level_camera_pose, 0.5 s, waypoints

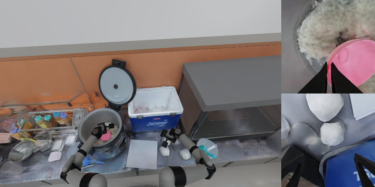R 230 1149 509, 8 99 14, -86 0 50, 89. L -357 1113 575, 1 95 32, 25 31 -92, 6. Camera 1305, -1 73 68, 100 2 0
R558787377508599514414500550089 L411778394501595532525531408006

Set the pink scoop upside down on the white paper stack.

R551781375483598510417481552079 L416763391505594533520532407000
